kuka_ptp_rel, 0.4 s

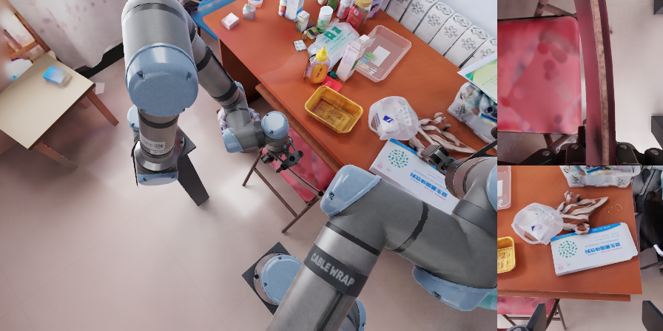R joints -72 -52 -112 -77 83 15, 371 -362 1219, 50 3 -87, 1 -100 -3, 88. L joints -118 -108 -142 -14 94 65, 299 12 746, 14 -1 -99, -99 5 -14, 20. Camera -61 -237 1779, 23 27 -94, 76 -65 0

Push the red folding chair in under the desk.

L: PTP_REL {A1 1.08, A2 -1.29, A3 2.00, A4 -0.38, A5 0.12, A6 1.25}
L: GRIP(19.5)
